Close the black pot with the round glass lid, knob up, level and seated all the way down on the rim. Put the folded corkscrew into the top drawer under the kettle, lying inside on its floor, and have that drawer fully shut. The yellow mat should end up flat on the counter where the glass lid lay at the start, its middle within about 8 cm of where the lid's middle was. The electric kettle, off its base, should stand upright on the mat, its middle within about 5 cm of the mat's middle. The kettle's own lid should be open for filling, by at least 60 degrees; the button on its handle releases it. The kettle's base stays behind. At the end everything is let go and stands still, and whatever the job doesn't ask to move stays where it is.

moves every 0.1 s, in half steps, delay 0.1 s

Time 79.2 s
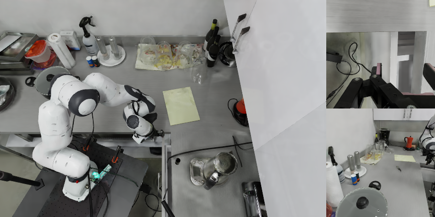C564 R491821360534594510594466500065e413673351

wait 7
R506526500499498496500
R513550500500498494500
R520572498499498489500
R531588496494498485500
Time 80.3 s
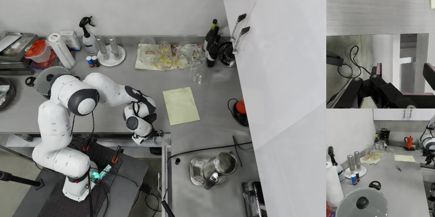C564 R490823360533593513594466498065e412675353

R541596497491496484500
R547600499489496482500
R549594500489496483500
R549586498491496484500
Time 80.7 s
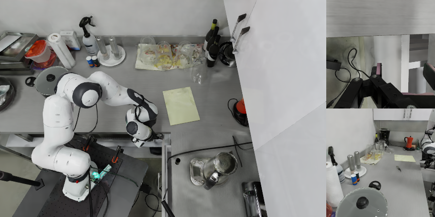C564 R491835360536592514593464497065e411685364

R549576498492496487500
R549568498492496487500
R547562499493496489500
R544560501493496489500
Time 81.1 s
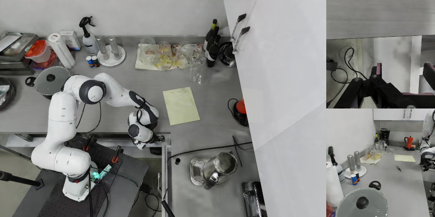C564 R493845360538592513592462498065e411697372

R542562500494496492496
R540564499494498492500
R534552499496498492500
R526540498496498494500
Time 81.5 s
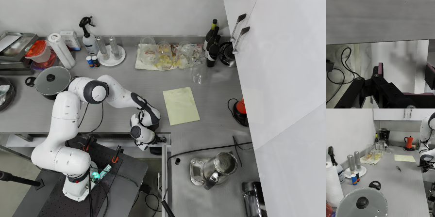C564 R497852360540591512592460499061e412704375

R511526498496498499500
R500516500497498503500
R489510501497498508500
R481508500496498511500
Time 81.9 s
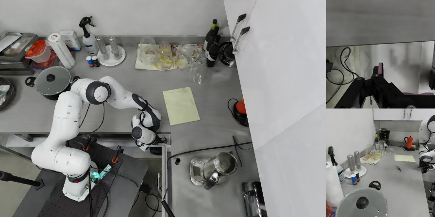C564 R498854360539591512592461500061e414707375

R473506499497500514500
R464504500497500516500
R451502500496500518500
R439500500497500522500
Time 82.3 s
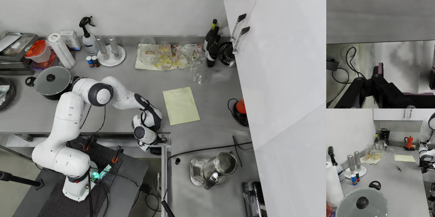C564 R496854360534593512594466500061e418704372

R422498498497500527492
R410496498498500529492
R397492498498500531489
R386494499497500533500
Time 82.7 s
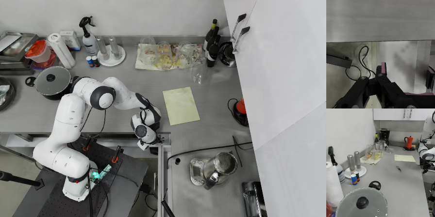C564 R489853360523597512597477500053e422698367

R382492497497500533492
R380492499498500531500
R380490497498500531492
R382488497498500531500
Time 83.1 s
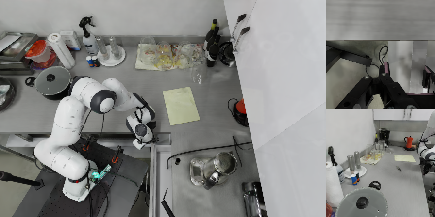C564 R476852360508599511600492501045e424690361

R385488496500500530492
R383486495500502530500
R412488497500502523500
R438490495501502515500
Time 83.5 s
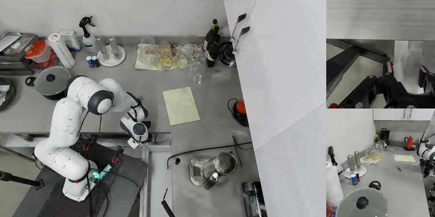C564 R462851360495599510600505501036e423686359

R465492496501502509500
R482496496
R489498494
R491500495
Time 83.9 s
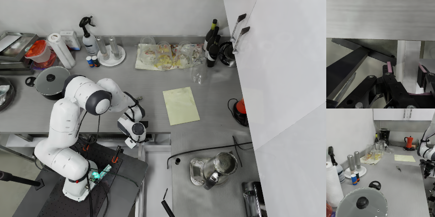C564 R458850360491599511600509502036e422684357

R491500495
R491500495
R491500495
R491500495
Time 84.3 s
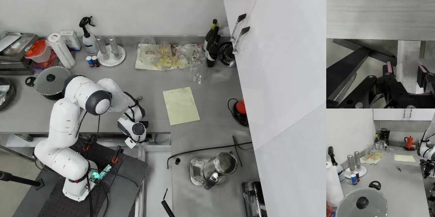C564 R457850360490599512599510501036e422683357

R494502494
R496502494
R498502493
R500502494
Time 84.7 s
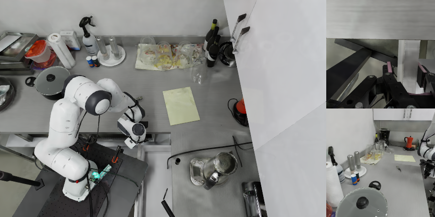C564 R456850360489599512599511501036e422683357

R500502494
R502502494
R501502496
R501502496
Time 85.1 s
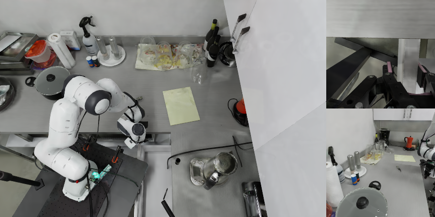C564 R456850360489599512599511501036e421683357

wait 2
R505472498
R509442499
R520410509496492492500
R528384522496484486500
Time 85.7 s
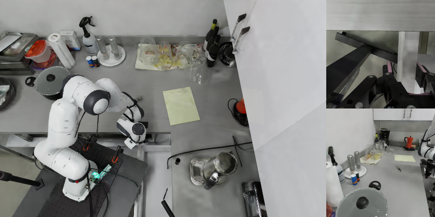C564 R456847358488599509599512501036e419681356

R549366547491462471500
R565360563487442459500
R564366584486424455500
R558378596485416457500
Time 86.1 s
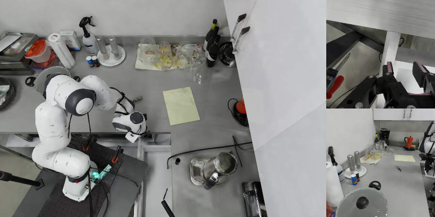C564 R463831361499600500598501522036e408670350

R537406612490408467500
R526426626493404477500
R512452642496402488507
R508464655497396497507
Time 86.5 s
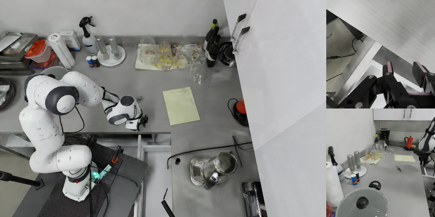C564 R464819375513599496577492563037e396665347

R504472666499394504509
R500476671497392509500
R499480673496392511506
R499484673496392511500
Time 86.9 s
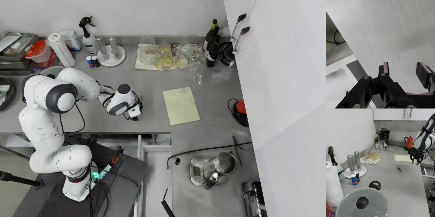C564 R459816395511599500536496593047e394665348

R499490673494392511505
R497496675494392511500
R496502670495394509505
R495506668495398509500
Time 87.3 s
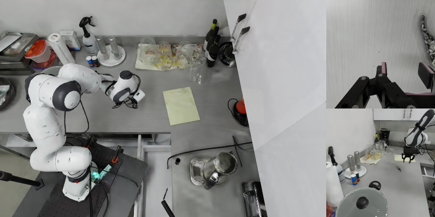C564 R453813417503600501485499599052e397668351

R506510625496428505500
R515512586497456503500
R522512552497476501500
R524510536500484500500
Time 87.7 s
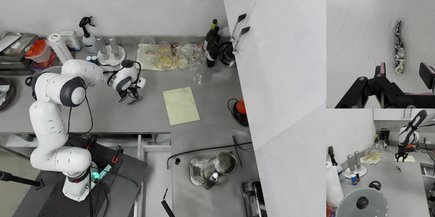C564 R450813431499600499455500589055e398673357

R521506531502488501500
R517504529502490501500
R514502528502492501500
R511500523
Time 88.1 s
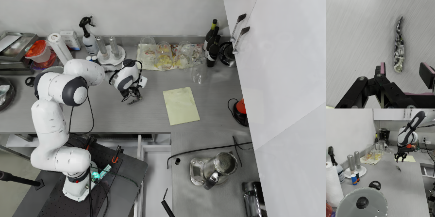C564 R452814432499600499451501587055e399675358

R505500517
R501500509
hold
hold
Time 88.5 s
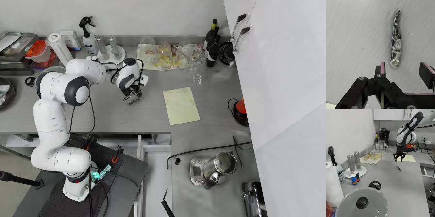C564 R453814435499600499449500586055e400676360

R497498497
R497498497
R497498497
R497498497
R497498497
R497498497
R497498497
R497498497
R497498497
R497498497
R499498497
R499496497
R498496499
R498496499
R493522495
R486550491501496498500
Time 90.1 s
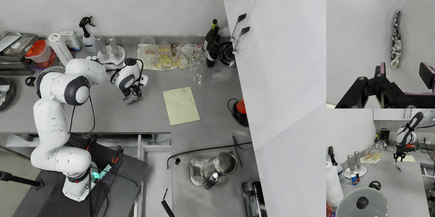C564 R453814435499600499449500586055e400676360

R480572491501494498492
R481590493503490499492
R490590499503492497491
R501584503503492497500
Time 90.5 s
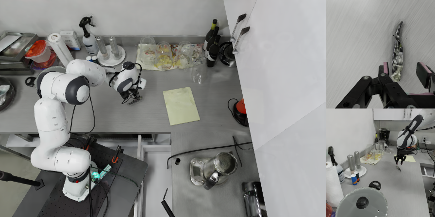C564 R449821432498600499448500585047e400678361

R508572507501494496500
R511560510
R514542515
R514530520
